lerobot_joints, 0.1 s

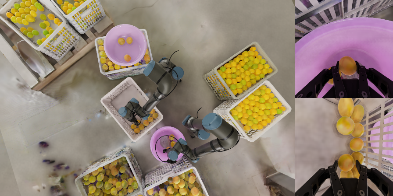R joints -62 -121 -102 -43 121 -168, 542 -10 56, -22 48 -85, -24 81 53, 65. L joints -62 -84 -144 -38 98 -42, 344 378 54, 2 16 -99, 94 -34 -4, 54. Camera 403 -102 1473, -4 -7 -100, -93 37 1
{"right_j1.pos": -62.0, "right_j2.pos": -120.7, "right_j3.pos": -102.3, "right_j4.pos": -43.0, "right_j5.pos": 121.0, "right_j6.pos": -168.3, "right_grip.pos": 74, "left_j1.pos": -61.7, "left_j2.pos": -84.0, "left_j3.pos": -144.0, "left_j4.pos": -38.1, "left_j5.pos": 97.7, "left_j6.pos": -42.1, "left_grip.pos": 62}

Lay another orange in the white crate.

{"right_j1.pos": -62.7, "right_j2.pos": -119.7, "right_j3.pos": -101.9, "right_j4.pos": -44.7, "right_j5.pos": 121.0, "right_j6.pos": -169.0, "right_grip.pos": 75, "left_j1.pos": -62.1, "left_j2.pos": -82.4, "left_j3.pos": -143.3, "left_j4.pos": -40.4, "left_j5.pos": 97.7, "left_j6.pos": -42.5, "left_grip.pos": 16}
